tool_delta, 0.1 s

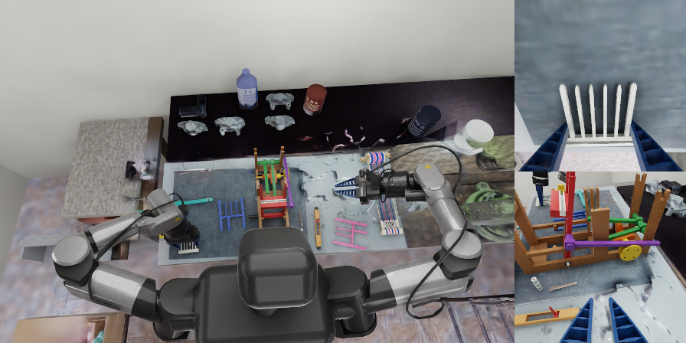R 274 981 344, -86 50 10, 12 0 99, 16. L -286 1119 166, 3 97 -22, 99 0 12, 58. Camera 1133, -2 92 39, 100 2 0

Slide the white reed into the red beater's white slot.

R500500500500500500504 L500500500500500500460
